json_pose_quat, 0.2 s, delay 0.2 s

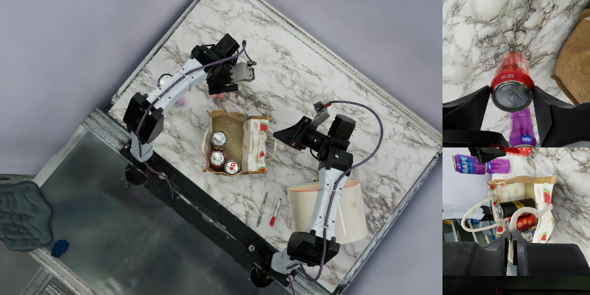R 364 -20 209, -3 86 -50, 29 -47 -83, 8. L 396 253 108, 18 -27 -95, -74 -67 5, 66. Camera 155 47 1204, 6 5 -100, 62 -78 0
{"right": {"position": [0.364, -0.020, 0.209], "rotation": [0.495, -0.857, -0.133, -0.060], "gripper": 0.008}, "left": {"position": [0.396, 0.253, 0.108], "rotation": [0.088, 0.904, -0.395, 0.139], "gripper": 0.066}}

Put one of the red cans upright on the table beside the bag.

{"right": {"rotation": [0.495, -0.856, -0.133, -0.060], "gripper": 0.000}, "left": {"position": [0.396, 0.267, 0.111], "rotation": [0.066, 0.908, -0.382, 0.156], "gripper": 0.050}}
